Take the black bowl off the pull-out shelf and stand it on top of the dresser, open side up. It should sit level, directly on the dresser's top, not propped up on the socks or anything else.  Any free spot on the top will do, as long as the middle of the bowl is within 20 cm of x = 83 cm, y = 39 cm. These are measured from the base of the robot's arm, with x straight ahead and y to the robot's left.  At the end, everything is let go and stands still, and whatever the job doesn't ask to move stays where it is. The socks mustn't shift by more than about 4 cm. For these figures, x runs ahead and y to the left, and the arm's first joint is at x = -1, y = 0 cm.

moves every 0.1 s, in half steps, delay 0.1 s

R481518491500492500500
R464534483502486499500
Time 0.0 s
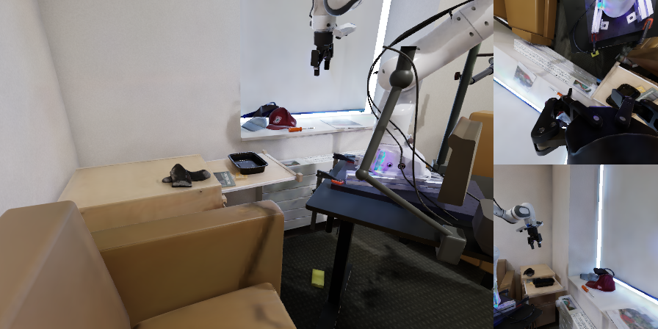C521 R578509537513597522436525428086e659436442

R445554474502478499500
R433564469501474498500
R429570469501472498500
R445552476500480500500
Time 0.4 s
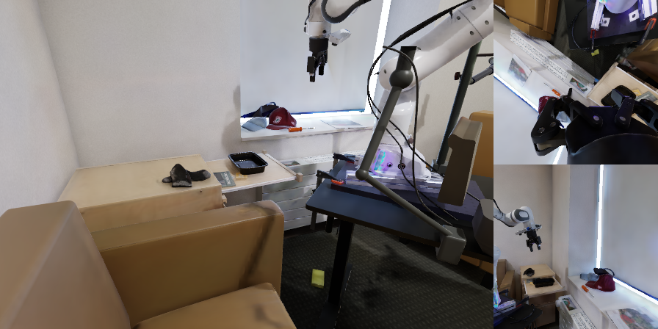C521 R570517534512596525445527421086e658434445

R445552476500480500500
R441554477500480500500
R433560471502476499500
R445550476500480500500
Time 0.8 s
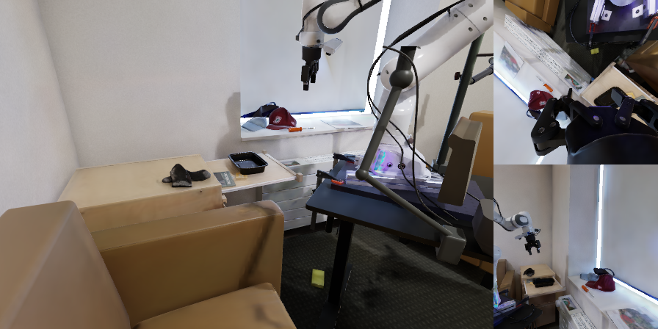C521 R563524530510596527453528416086e655431449

R445552476502480499491
R442556479502478499491
R435562475502474499493
R449550481501480498500
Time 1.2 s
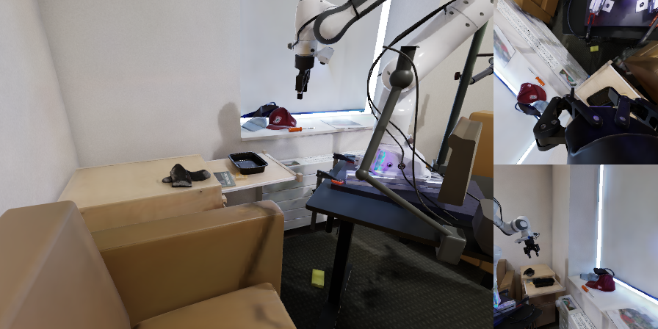C521 R555532526507596528462528412077e650429453

R447554484501478498495
R444556485503478497495
R434564481504474499500
R447552484504478499500
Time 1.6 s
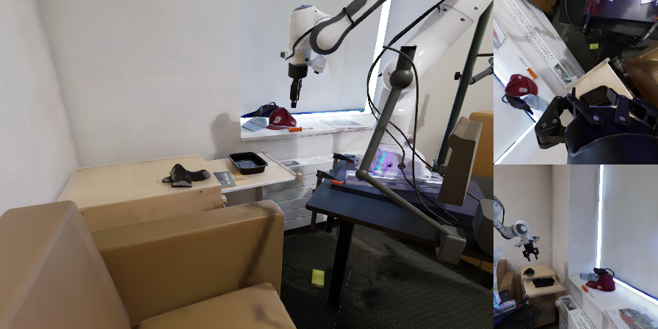C521 R547540523505596529472529408072e642426458

R447556484503478497494
R443558483503478497494
R434564481504476499500
R444552485502482499500
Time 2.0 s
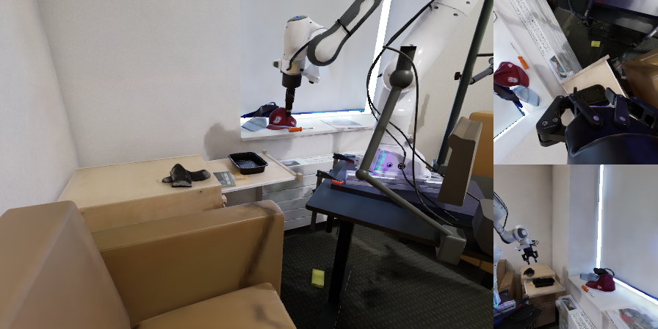C521 R541549519502595531484531406066e633424462

R440556486502482499495
R434558488502480499495
R425566486504478499500
R439554490502484499500
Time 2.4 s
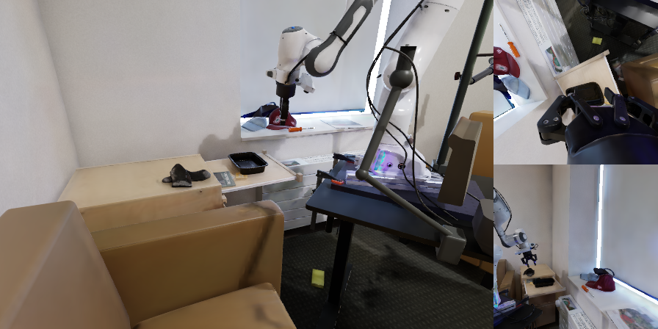C521 R533557516499595532495532405061e623423468

R438560493502484499494
R434564496502480499494
R428570496502478499500
R441558496500484500500
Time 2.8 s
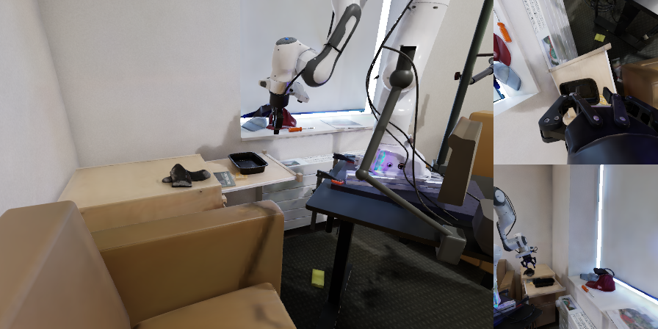C521 R527566513497594533506533406055e612424474

R439564497500484500500
R437568499501480502500
R430578497502478501500
R444564500501484502500
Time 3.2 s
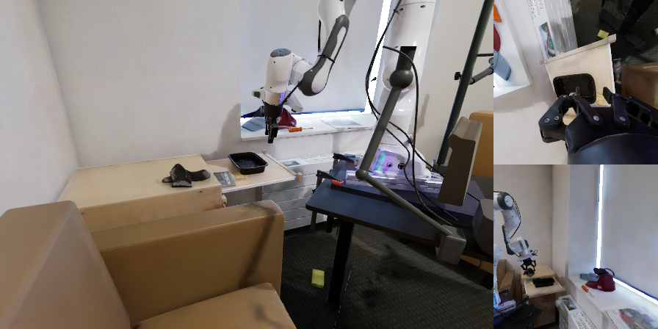C521 R521574512495594533514534407055e602427480

R445570503498484501500
R446570507500482500500
R448568509501482502500
R452564506501484502500
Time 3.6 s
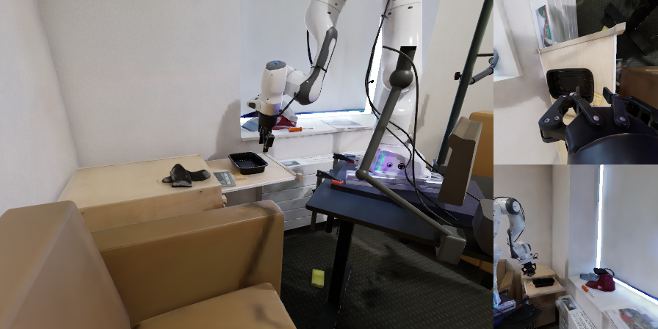C521 R515585512493594533525534409055e591433488

R457550504501488502500
R464540506501492502500
R469532509
R474526510
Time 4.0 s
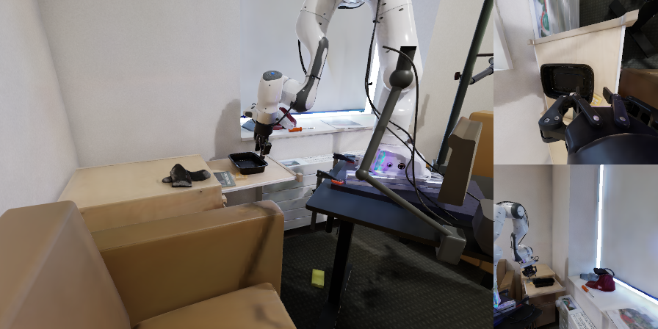C521 R512592512492594532530533410055e584438492

R476524509
R477522509
R477520509
R479520508
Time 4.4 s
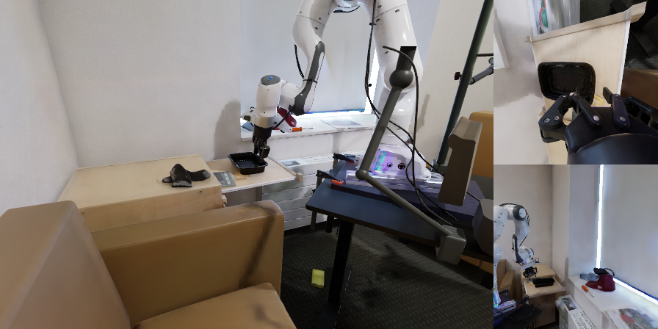C521 R510595512492594532530533411055e581440493

R479516508
R481510507
R483506505
R485502504
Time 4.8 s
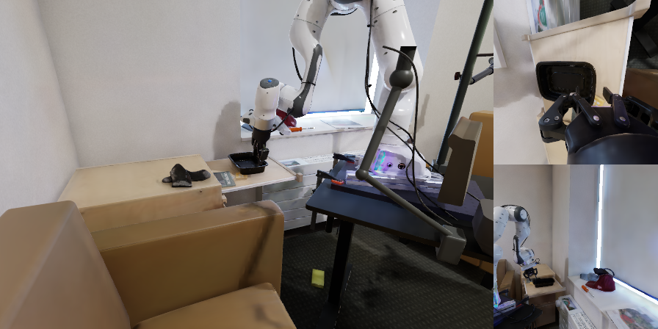C521 R510597513492594532530533411055e580442494

R485500504
R487498504
R487498506
R489498505
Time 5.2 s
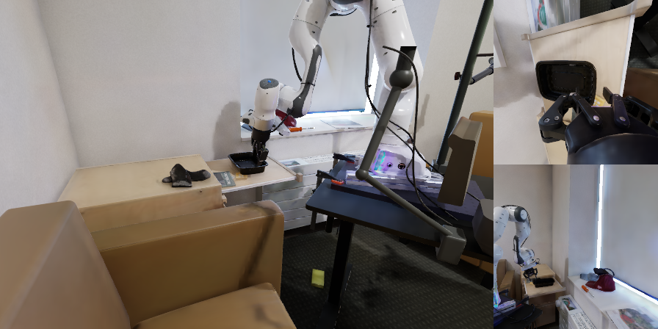C521 R509597513491594532530533411055e579442494

R492500502
hold
hold
hold
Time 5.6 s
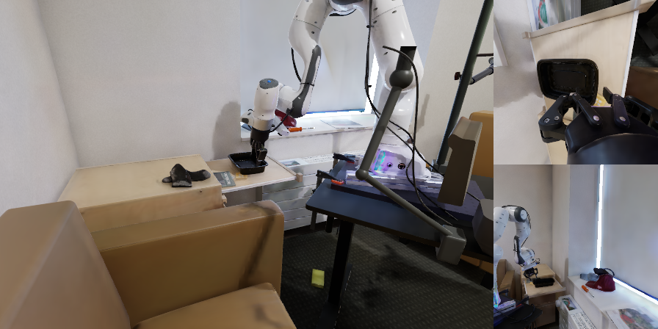C521 R508597513490594532530534411055e579442494

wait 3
R502504487500498500500
R503510474
R501540483500496500500
R499566496
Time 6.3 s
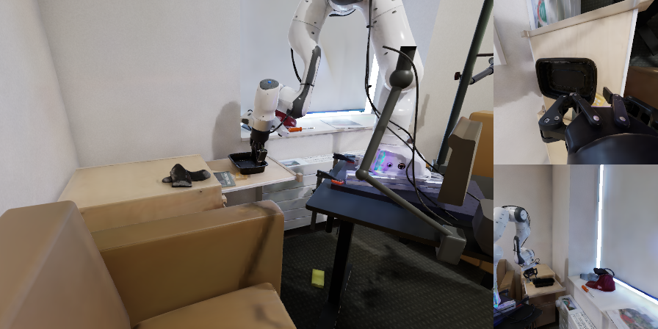C521 R508598511489594533531534411055e577444494

R496566507
R492566515
R488560516
R487540512498500501460
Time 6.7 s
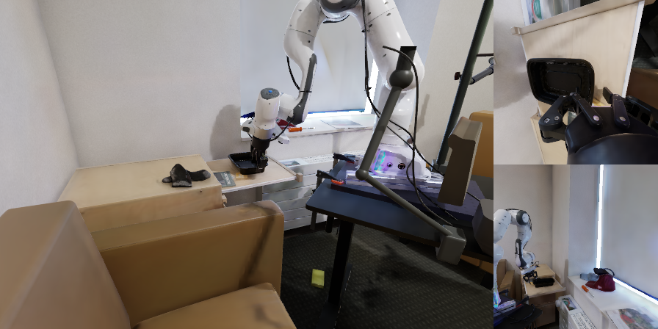C521 R508608513490594533532534411055e572449496

R489524505501500502460
R490510501501500502460
R491500498501500502460
R493498498500500500467
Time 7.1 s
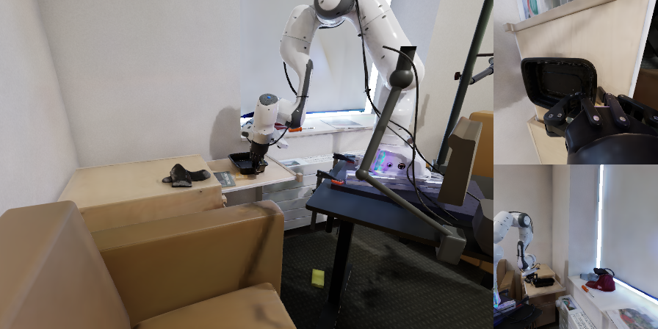C521 R507611514490594532532534411023e570452497

R496496499500500500477
R498498501500500500486
R500498500500500500489
R502498499500500500489
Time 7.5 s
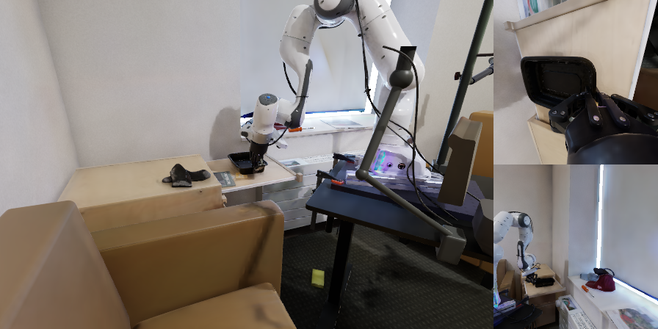C521 R507611514489594532532534412011e570451497

R502498499500500500489
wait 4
R502474499
R502450499
R502410499
R508376498
R514394498
R523422502
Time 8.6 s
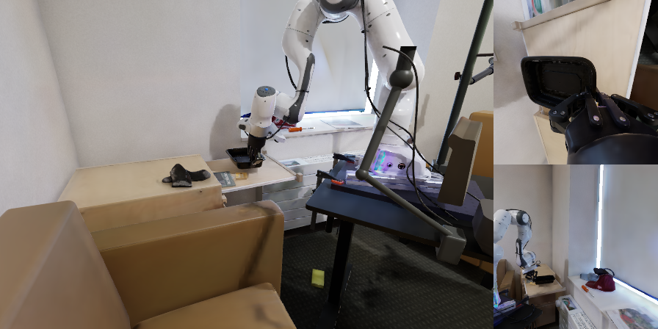C521 R503599513487594531530534411011e574446495

R533460505503498495490
R533484505502500493490
R528496504500500492490
R523496506500500494490
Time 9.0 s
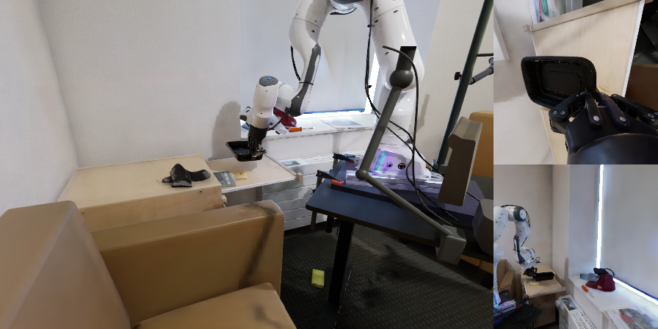C521 R505595513487594532530534411011e579442493

R516494506
R510492505
R505492503
R502494499
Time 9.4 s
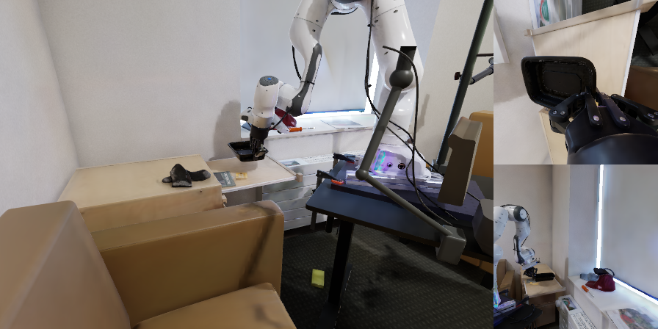C521 R507595514489594532531534411011e580441494

hold
hold
hold
hold
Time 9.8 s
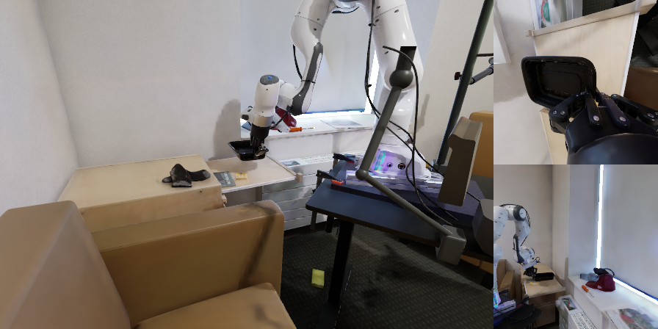C521 R507594513489594532531534411011e581440493

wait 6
R476498505500486500490
R455494509500472500490
R429490514501458502490
R411490517499450502490
R403496517497446503490
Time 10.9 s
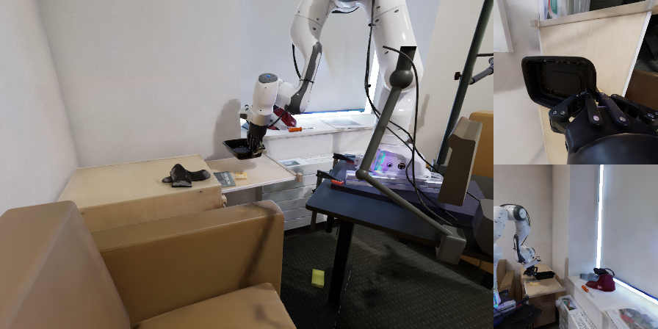C521 R501591515485593532545536418011e581441494

R399504519497444503490
R399510517495444504490
R396514515495442504490
R394514514495442504490
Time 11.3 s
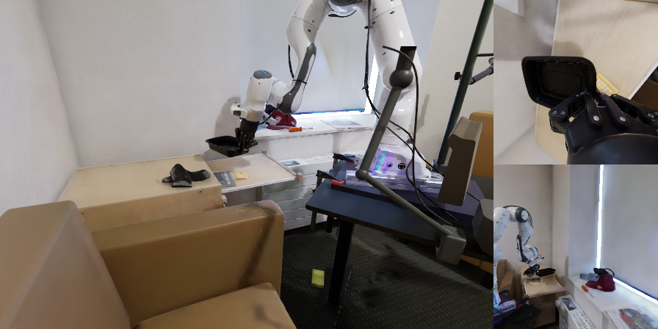C521 R489589518477593527565536433011e579444498

R394514514495442504490
R391514513493442504490
R391514513493442506490
R389516513493442506490
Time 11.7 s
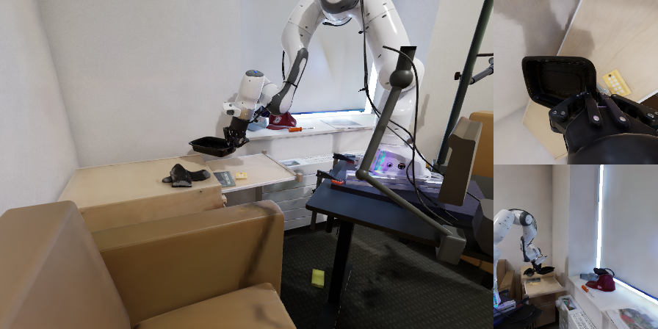C521 R477589521471594520582535454011e577450506

R390518515493442506490
R390518515493442506490
R391520519495444506490
R389522519495444506490
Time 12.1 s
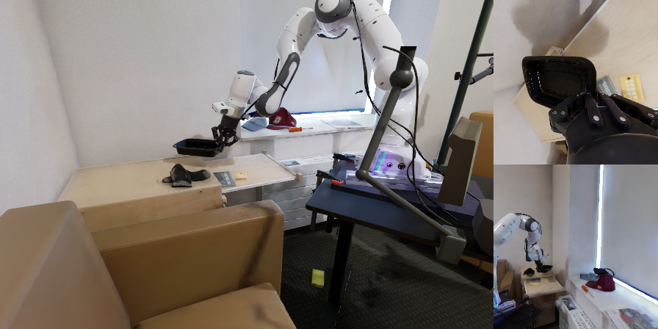C521 R466589522466594511590535476011e576458515

R389524519495446506490
R389526519495446506490
R389528519494446508490
R390534521494446508490
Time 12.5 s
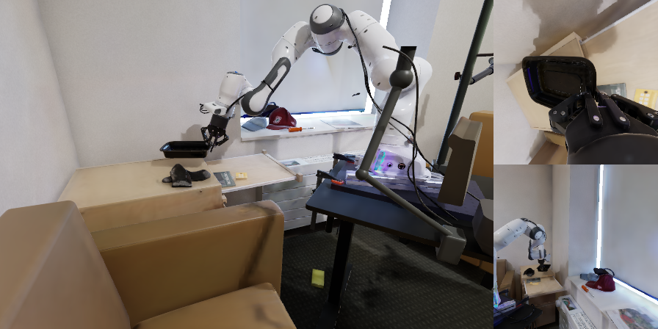C521 R452590525465594500593535505011e575472525

R394538522493448506490
R418536519493462506490
R430544518493476506490
R442548517495486506490
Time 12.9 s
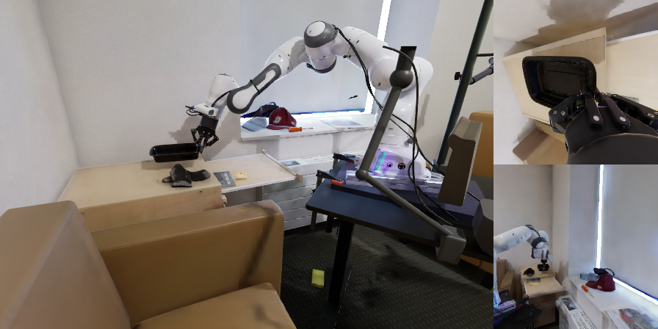C521 R441593527465593490589537526011e572485528

R448548515497492503490
R451544510499494502490
R454538507
R464534506
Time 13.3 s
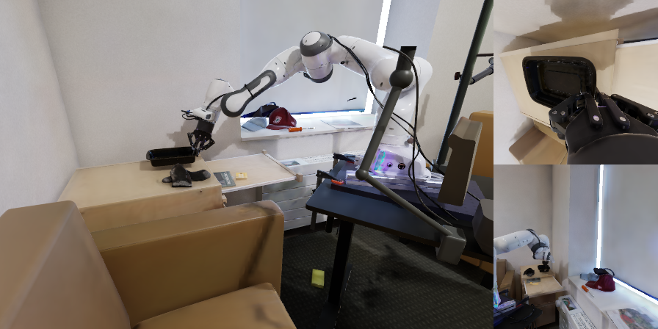C521 R437598528464593488588538530011e569493528

R473532508
R479532508
R484534509
R486534508
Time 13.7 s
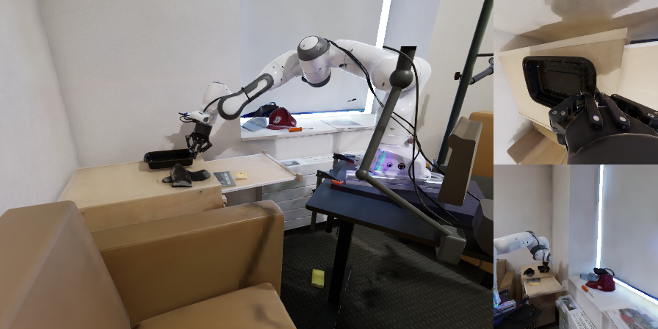C521 R435601528464592488588538530011e567497527

R488530508
R488524508
R488518508
R488514508
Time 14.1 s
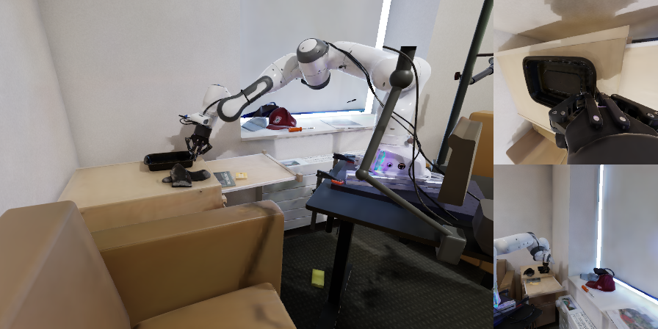C521 R435603528464592487588538530011e567498526

R490514507
R490514507
R491514507
R495512506
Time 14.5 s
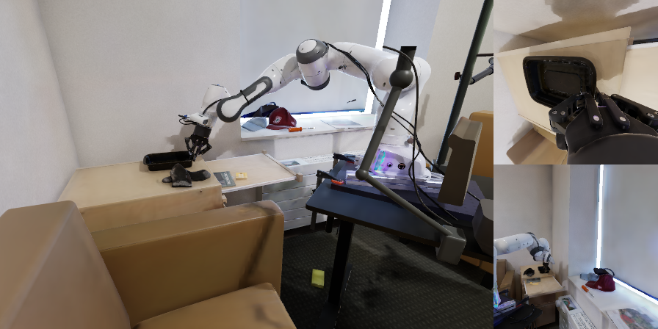C521 R433603528463592487587539529011e566499526

R499512502
R502512501
R504512501
R506512500
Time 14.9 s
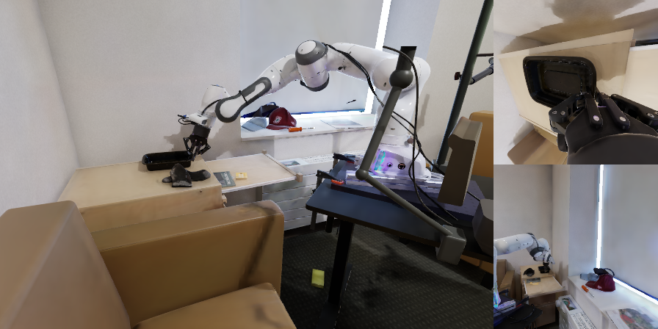C521 R432603529463592488587539529011e565500525

R506512500
R506512500
R506512500
R508512500
R508512500
R508512500499500498531
R508512500499500498531
R506512500499500498530
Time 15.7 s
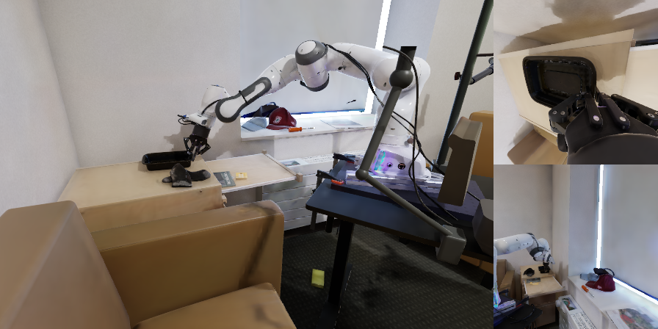C521 R433604529464592488588538529016e565500525

R499498498498500501521
R502498499500500500512
R504500501
R506500500
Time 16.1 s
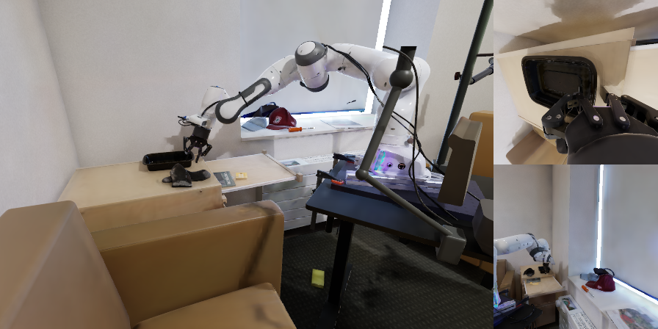C521 R433604528463592488587539529042e565501525

R506500500
R506500500
R506500500
R506500500
R506500500
R506500500
R518470505500500500510
R530440510500500500510
R546398516499500498508
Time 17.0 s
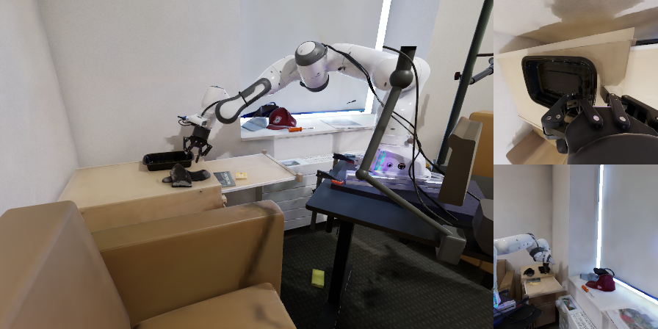C521 R433604529463592488588539529052e566499526

R562356520
R555366511
R550396500
R540438488
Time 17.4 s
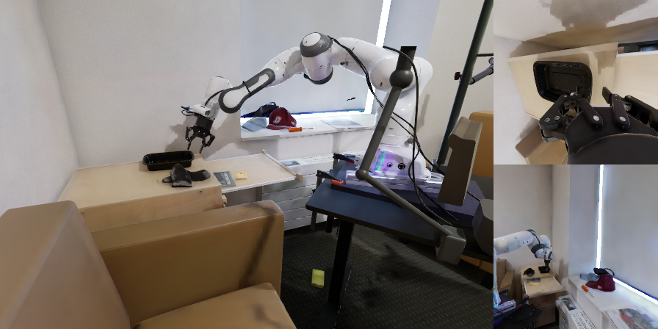C521 R437590534463592488587539528052e570492529

R529464479
R521474479
R516474485
R514472490
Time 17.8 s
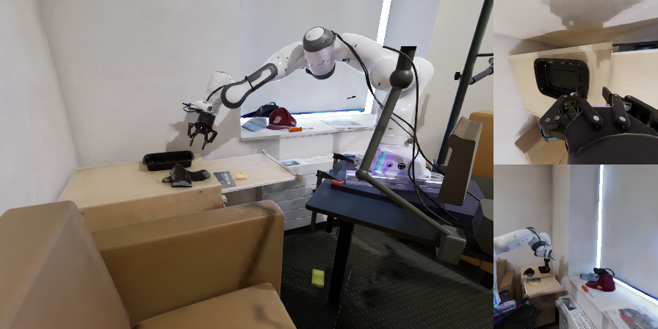C521 R439589532464592487588538530052e572488530

R510476493
R508486491
R504496493
R500502494
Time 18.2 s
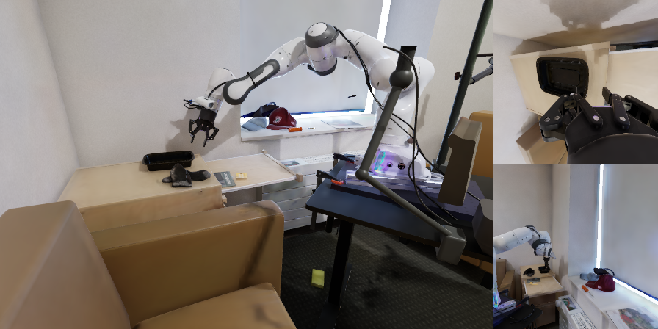C521 R441586532464593488588538529052e574484530

R495504497
R494504502
R492502502
R493502504
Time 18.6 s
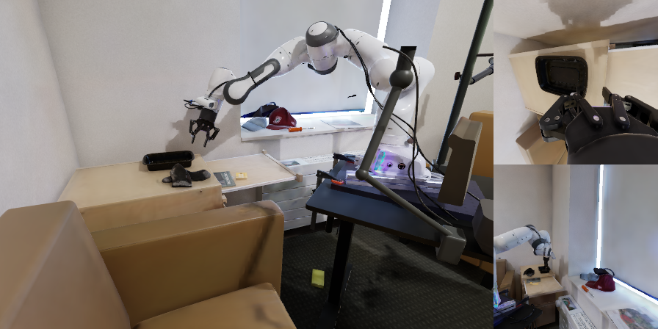C521 R441586531465593488588537529052e574483530

R492502502
R492502502
R492504502
R494504502
R494504502
R494504502
R495504504
R494502502
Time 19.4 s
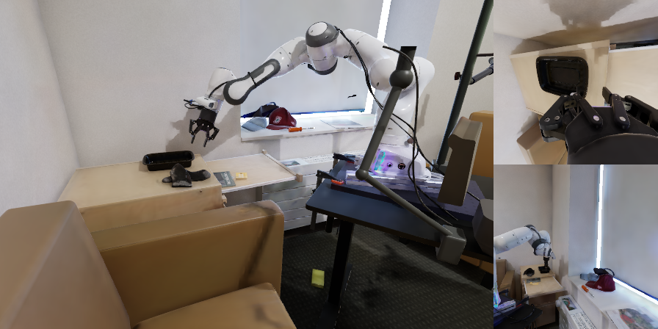C521 R441586531464592487588538529052e574484531

R496502501
hold
R497500497
R497498497
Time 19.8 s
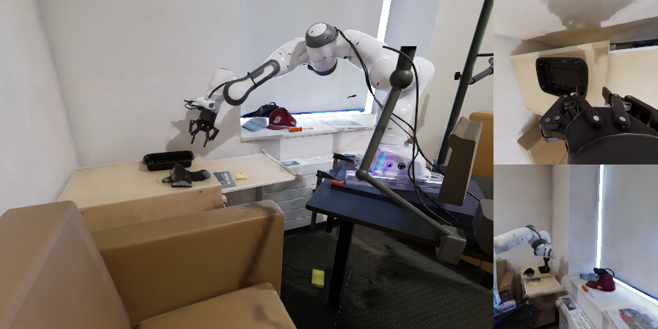C521 R441586532464592487588538528052e574484531

hold
hold
hold
hold
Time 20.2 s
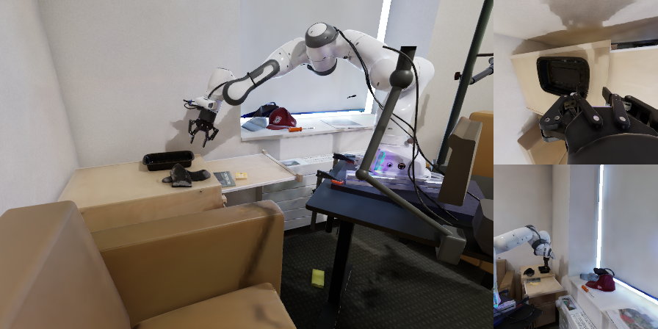C521 R440586531464592487588538529052e574484530

done
